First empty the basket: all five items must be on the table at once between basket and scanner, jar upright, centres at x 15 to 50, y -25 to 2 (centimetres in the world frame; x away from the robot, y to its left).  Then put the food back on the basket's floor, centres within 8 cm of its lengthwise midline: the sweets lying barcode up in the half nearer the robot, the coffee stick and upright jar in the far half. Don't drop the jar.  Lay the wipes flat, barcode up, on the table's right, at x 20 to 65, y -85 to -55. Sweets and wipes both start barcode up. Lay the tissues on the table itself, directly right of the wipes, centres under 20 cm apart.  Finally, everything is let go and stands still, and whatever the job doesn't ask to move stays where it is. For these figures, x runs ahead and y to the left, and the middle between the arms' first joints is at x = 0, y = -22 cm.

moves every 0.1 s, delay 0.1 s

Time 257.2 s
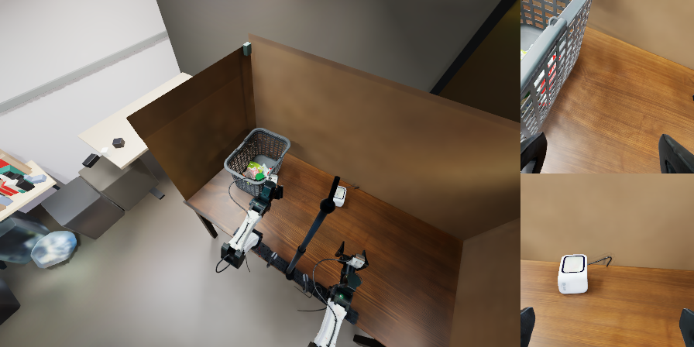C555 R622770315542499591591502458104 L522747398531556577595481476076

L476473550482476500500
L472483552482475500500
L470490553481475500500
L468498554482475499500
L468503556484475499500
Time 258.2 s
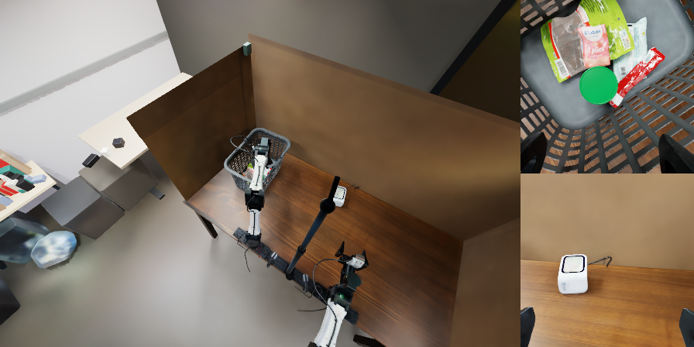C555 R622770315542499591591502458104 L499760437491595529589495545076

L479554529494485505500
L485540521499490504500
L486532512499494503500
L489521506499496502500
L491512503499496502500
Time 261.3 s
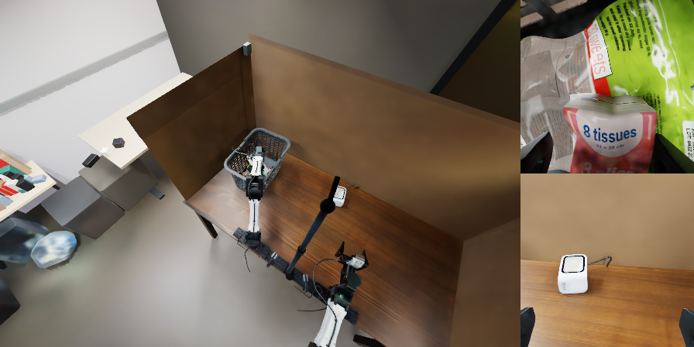C555 R622770315542499591591502458104 L489802454481596522580502559063

L503497500500503499490
L503496500500503499490
L503497500500502499490
L503489505503501499490
L503480510505501499490
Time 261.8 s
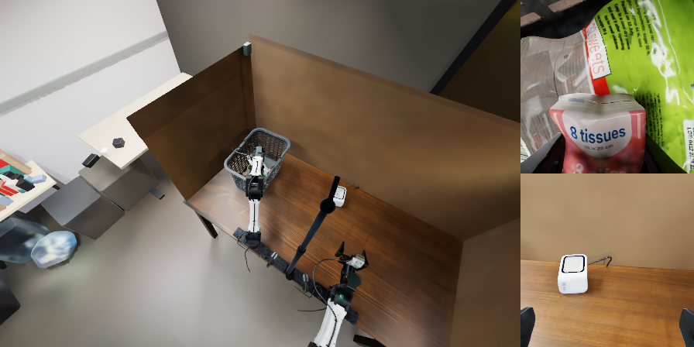C555 R622770315542499591591502458104 L490802454482596522581502558048

L502474512507501499490
L502468515508500499495
L500468509504500499495
L499467505502500500495
L497468501500500500505
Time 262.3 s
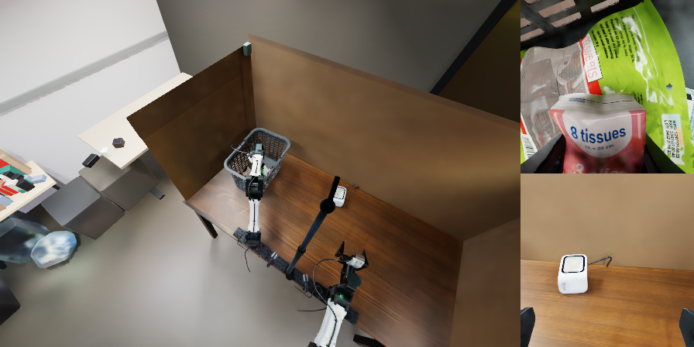C555 R622770315542499591591502458104 L490793456483595525582500557048

L496471497497500500500
L496480499
L498489505
L499497504
L500500503
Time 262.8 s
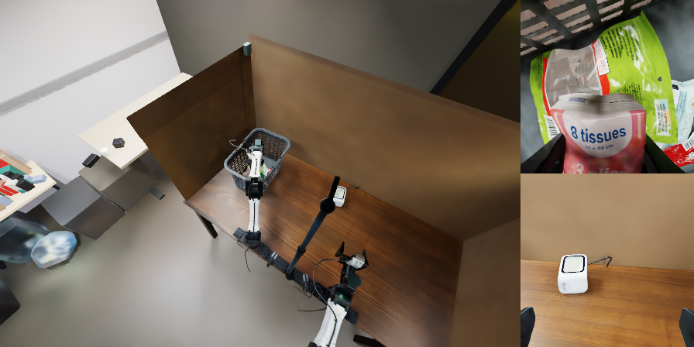C555 R622770315542499591591502458104 L489786455483596523582501557048

hold
L500498502
L500498502
L500498501
hold
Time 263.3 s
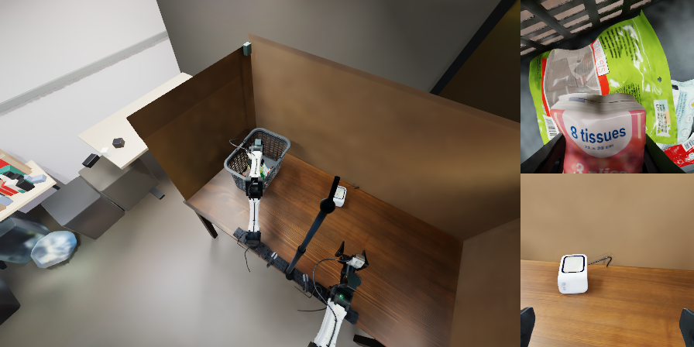C555 R622770315542499591591502458104 L489786455483596523582501557048

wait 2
L504483496502503500500
L509467491504506500500
L516443483507511500500
L521421477511515499500
L529404473516519499500
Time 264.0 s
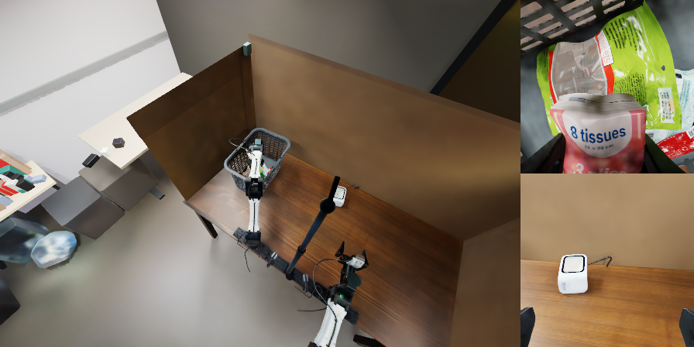C555 R622770315542499591591502458104 L490779450484596522585502552048

L534401471519521499500
L539411465517523499500
L542422462515524499500
L551440457511526500500
L558452452508527501500
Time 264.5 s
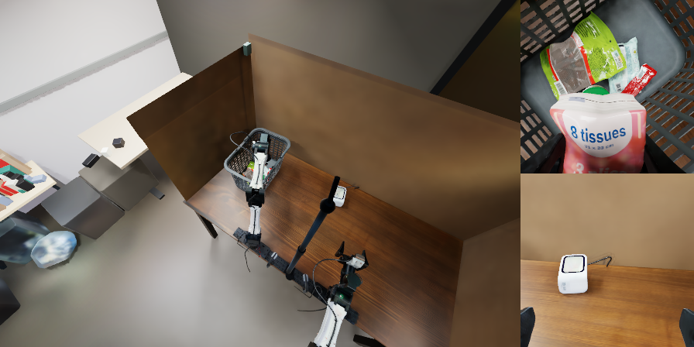C555 R622770315542499591591502458104 L504746437494590544596493527048

L565474448503527502500
L567493447498525503500
L565514449493523504500
L563527451490521506500
L559534453489519507500
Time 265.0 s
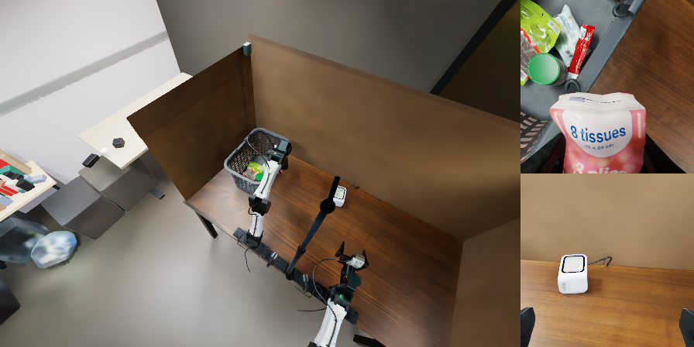C555 R622770315542499591591502458104 L533744418507592540600497491048

L557536454490518506500
L554539455491516506500
L554543457492515506500
L555546458492514506500
L554551459491514506500
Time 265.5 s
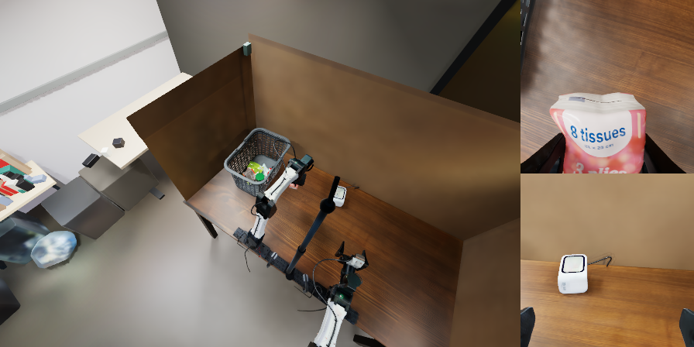C555 R622770315542499591591502458104 L557759401508596526593502464048

L552556458491514506500
L550557457491514505500
L548558456491515505500
L546560456492515505500
L541565457492515505500
